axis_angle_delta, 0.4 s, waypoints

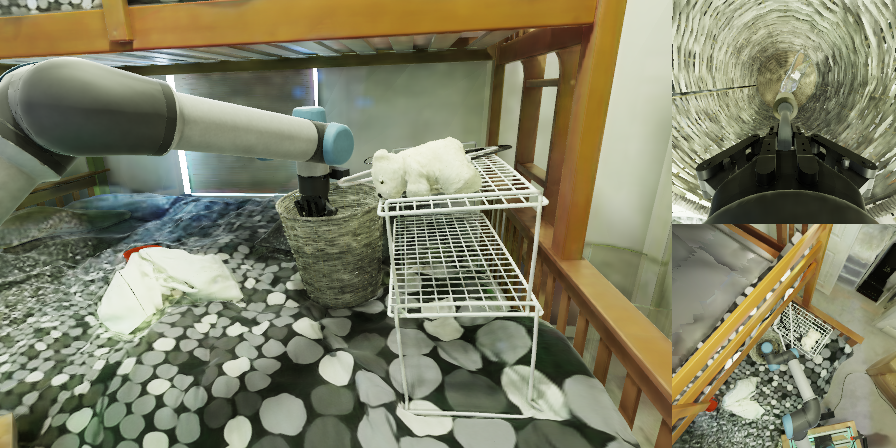R 762 310 188, 3 2 -100, 17 -98 -2, 18. Camera 250 -473 532, 56 76 -32, 80 -60 -3

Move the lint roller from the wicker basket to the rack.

position: -0.7 -0.3 7.0; rotation: 0.06 -0.72 0.69 8.8; gripper: 0.0
